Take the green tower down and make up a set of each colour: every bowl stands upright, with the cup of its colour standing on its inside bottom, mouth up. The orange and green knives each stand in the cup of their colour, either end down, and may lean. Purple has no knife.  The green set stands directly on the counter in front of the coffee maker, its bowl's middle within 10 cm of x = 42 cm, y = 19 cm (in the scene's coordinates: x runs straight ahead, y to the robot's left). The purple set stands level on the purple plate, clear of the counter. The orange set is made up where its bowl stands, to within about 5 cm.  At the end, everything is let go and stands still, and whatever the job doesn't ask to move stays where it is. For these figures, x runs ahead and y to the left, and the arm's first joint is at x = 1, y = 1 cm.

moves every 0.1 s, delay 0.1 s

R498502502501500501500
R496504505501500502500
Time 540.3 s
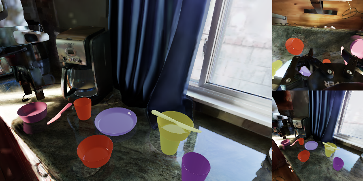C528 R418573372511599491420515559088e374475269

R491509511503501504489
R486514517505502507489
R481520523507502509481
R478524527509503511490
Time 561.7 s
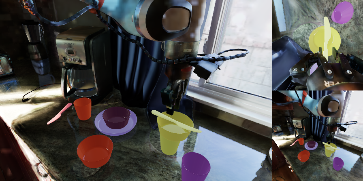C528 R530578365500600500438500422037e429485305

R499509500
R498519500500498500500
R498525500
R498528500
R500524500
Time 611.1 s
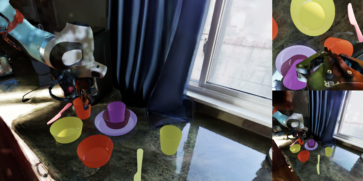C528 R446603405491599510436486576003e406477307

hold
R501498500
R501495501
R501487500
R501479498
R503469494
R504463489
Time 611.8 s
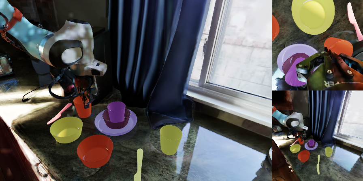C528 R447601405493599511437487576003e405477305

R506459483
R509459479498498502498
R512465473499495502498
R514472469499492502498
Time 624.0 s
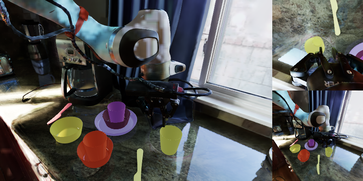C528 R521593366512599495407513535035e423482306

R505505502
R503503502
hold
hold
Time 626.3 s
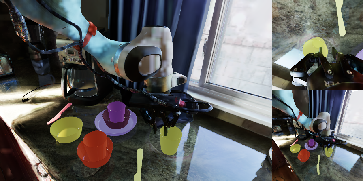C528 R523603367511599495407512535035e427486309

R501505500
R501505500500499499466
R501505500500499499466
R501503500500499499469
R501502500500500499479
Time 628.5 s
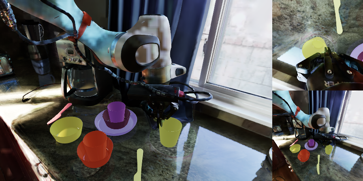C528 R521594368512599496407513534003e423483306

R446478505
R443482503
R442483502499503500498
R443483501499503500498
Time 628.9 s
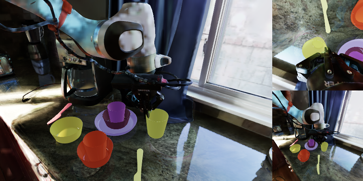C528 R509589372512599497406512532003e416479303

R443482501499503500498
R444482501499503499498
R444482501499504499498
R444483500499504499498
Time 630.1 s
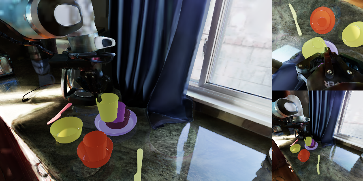C528 R466577379513599495406514531003e394472288

R444484503501504501498
R444484502501504501498
R444484502501504502498
R446488502501504502498
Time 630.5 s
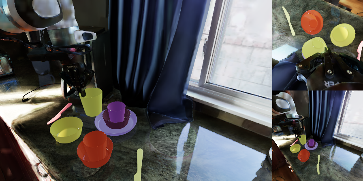C528 R452573381514599495406515531003e389472284

R448493502501504502498
R453504501501504502498
R456513501501505502498
R462522500501505502498
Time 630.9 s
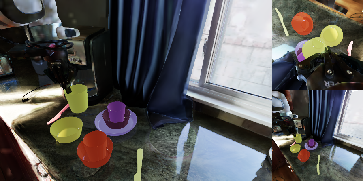C528 R439572383514599495406515531003e385472281

R469526501501504502498
R475525502502504501498
R481518503502504501498
R484515504502504502498
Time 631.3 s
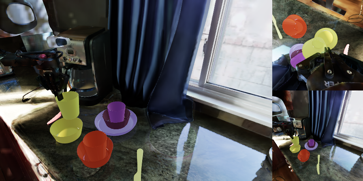C528 R432579383514599494406515531003e384472281

R485513505502504502498
R486513505502504502498
R485512505502504502498
R486511505502504502498
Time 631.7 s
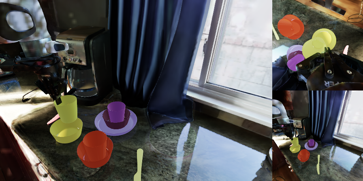C528 R430583383514599494406515531003e385472282

R487508505502504502498
R487508505502504501498
R487508505502504501498
R487508504502503501498
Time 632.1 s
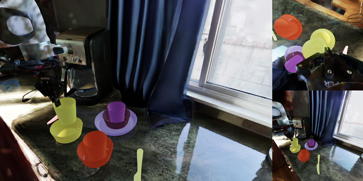C528 R428586383514599494406515531003e385472283

R489506504502503502498
R491504503502503502498
R492502504502504501498
R492501504502504501498
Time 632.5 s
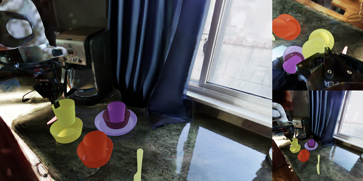C528 R427587383514599494406515531003e385472283

R492501504502504501498
R493501503501504502498
R493501502501503502498
R495501502
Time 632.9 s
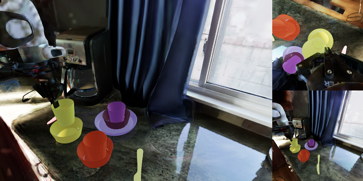C528 R426587384513599495407514533003e385472283

R498500501
hold
hold
hold
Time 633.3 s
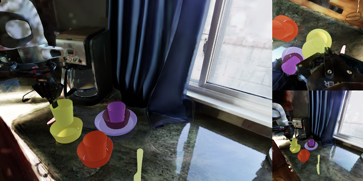C528 R425588384512599495407513535003e385472283

hold
R501511500
R501521500
R501521499
R502524499
R502522499
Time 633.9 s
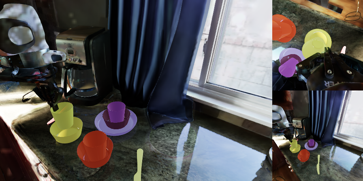C528 R424592384511599496407512535003e386472285

R503520499
R504517499
R505514499
R506512499499499497498
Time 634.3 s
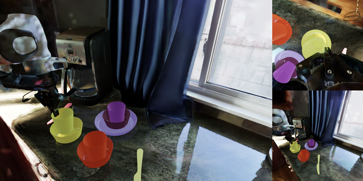C528 R424598384509599496407510535003e389472289

R506509498499499497498
R506509498499499497498
R506509498499499497498
R506507498500499497498
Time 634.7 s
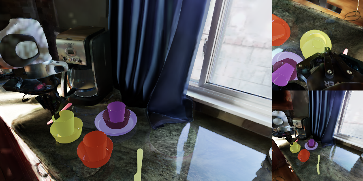C528 R424601385509599496407510536003e390472290

R506506498500499497498
R506504498499498497498
R507502497499498497498
R507501498499499497498
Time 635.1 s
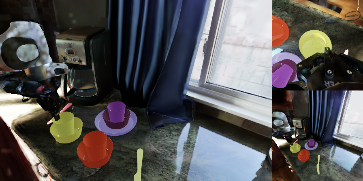C528 R424603385509599496407510536003e390472291

R507501498499499497498
R507500498499499497498
R507500498499499497524
R505500499500499497524
R503500499500499498521
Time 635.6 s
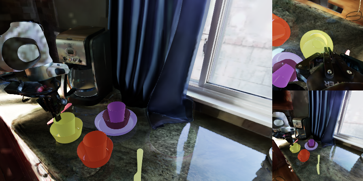C528 R425603384511599495407512535010e391473292

R500501499500499499512
R499501499
hold
hold
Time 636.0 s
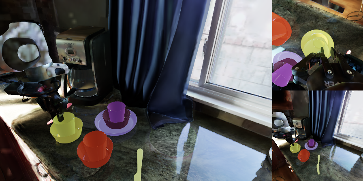C528 R425603384512599495407513534027e390473292

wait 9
R500495500
R499491500
R498481502
R496472504
R492467509
R487465513500499501500
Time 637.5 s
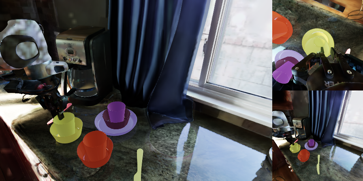C528 R426600385514599497407514534027e389472290

R481477520502498503500
R478489524503497504500
R476506527505496505500
R476519532506495505500
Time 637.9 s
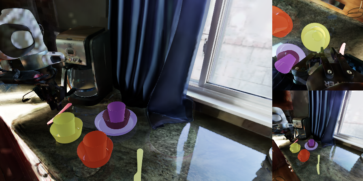C528 R423594390515599500406514533027e388472289

R475529536508495506518
R475535537508495506518
R481527526505497506515
R483525524504497505506
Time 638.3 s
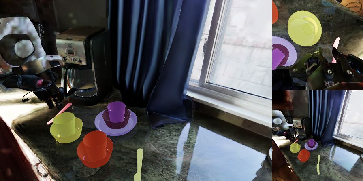C528 R417600399512599509404509528042e391473295

R485521523504497504500
R486519524505497503500
R489515519503497503500
R491513517502498502500
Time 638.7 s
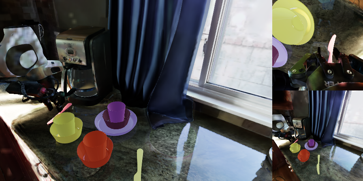C528 R413606405508599515403504526045e394474301

R492511517502498502500
R492510517502498502500
R492510516
R493509515502499501500
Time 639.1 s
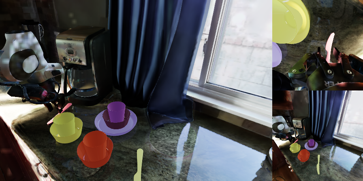C528 R412609407506598518403502524045e396475304

R494507513
R495507512501499501500
R495508512
R495507512501499502500
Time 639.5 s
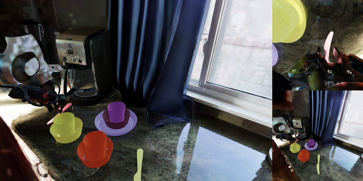C528 R410611409506598520403502523045e398476306

R496506511
R497505509
R497503508
R498502507
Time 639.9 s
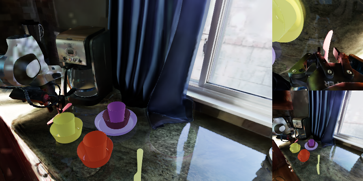C528 R410612411505598521403500522045e398477308

R498502506
R498502506
R498502505
R499502504
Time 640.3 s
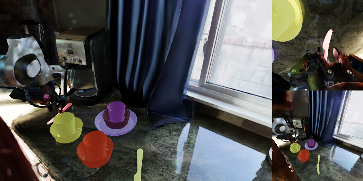C528 R409612412505598521402500522045e399477308

hold
hold
R502500498
R501499498
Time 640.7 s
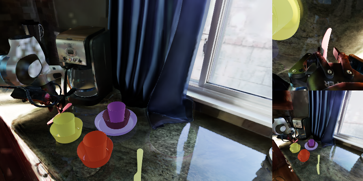C528 R409613413504598521402499522045e399477310

R501499498
R500499498
R500499498
R500498498
R500498498
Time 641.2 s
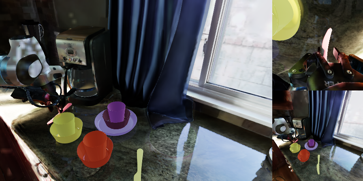C528 R409613413504598521402499522045e399477310

R500498499
R500507499
R500516499
R500521499
R500524500
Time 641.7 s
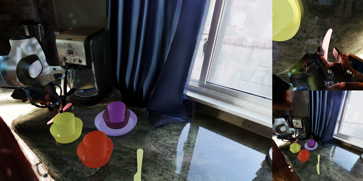C528 R409614412504598520402500522045e400478310

R499521502
R499517504
R498511505
R498507505
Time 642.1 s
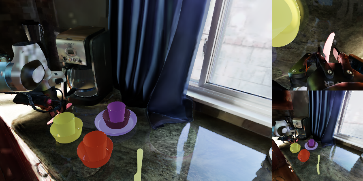C528 R410619411504598518402500521045e402479313

R498504505
R499503505
R499503505
R499503505
R499504504502501500460
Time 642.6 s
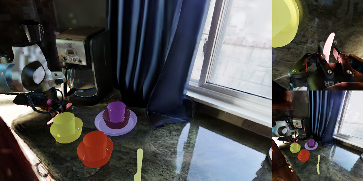C528 R409619412504598519402500521045e402479314

R499504502501500500460
R499502500500500500460
R500502498500500500468
R499503498499500500477
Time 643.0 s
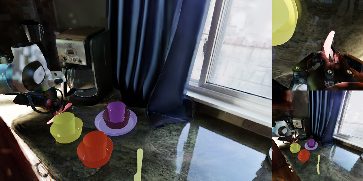C528 R409619413505598521402500522022e402479314

R499503498499500500479
R499503498499500500479
R499503498499500500479
R499503498
R499503498
R499503498
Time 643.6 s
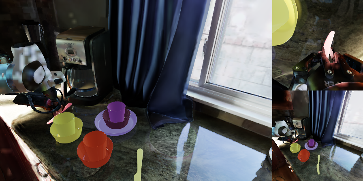C528 R409619413505598521402500522022e402479314

R499503498
R499499498
R500496498
R501488496
R502479495
R505467491
R507455488
R511447483
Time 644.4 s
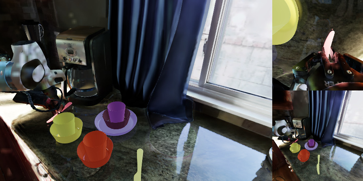C528 R410616413504598520403499523022e401478312

R513444478
R514444473
R513445470
R513446470
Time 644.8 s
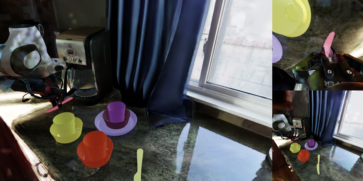C528 R414603410504598520403500524022e395475302

R513446470
R513448469
R513449469
R513453468499498501490
